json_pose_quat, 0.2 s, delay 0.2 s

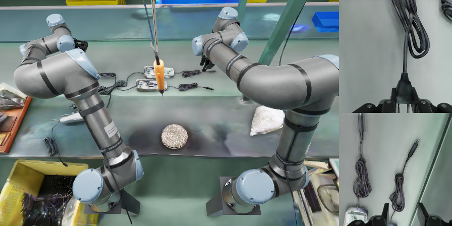R 635 -174 156, -5 24 -97, -98 -21 0, 42. L 714 556 88, 1 3 -100, -100 7 -1, 22. Camera -139 -12 983, 50 2 -86, 1 -100 -2
{"right": {"position": [0.635, -0.174, 0.156], "rotation": [0.076, -0.772, 0.624, 0.096], "gripper": 0.042}, "left": {"position": [0.714, 0.556, 0.088], "rotation": [0.014, -0.680, 0.733, 0.009], "gripper": 0.022}}

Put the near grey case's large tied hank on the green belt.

{"left": {"position": [0.726, 0.558, 0.024], "rotation": [0.001, -0.694, 0.720, 0.000], "gripper": 0.000}}
